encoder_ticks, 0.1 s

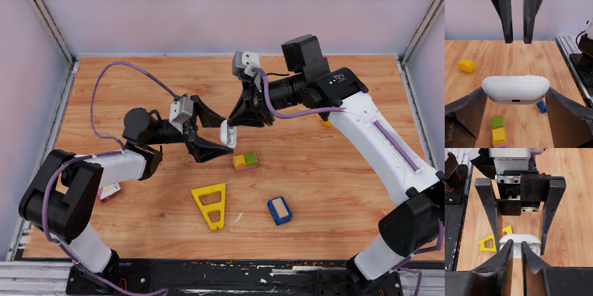R joints 30 93 96 -44 -55 -35, 283 0 308, -3 92 -38, 100 2 -2, 12. L joints -23 96 42 73 66 -19, 284 11 235, 0 -99 14, -100 1 2, 69. Camera -160 -5 943, 50 3 -86, 2 -100 -3
2384,3101,3135,1548,1420,1655,12,1787,3136,2529,2875,2802,1837,69

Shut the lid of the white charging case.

2442,3162,3223,1475,1529,1658,11,1787,3136,2529,2875,2802,1837,28
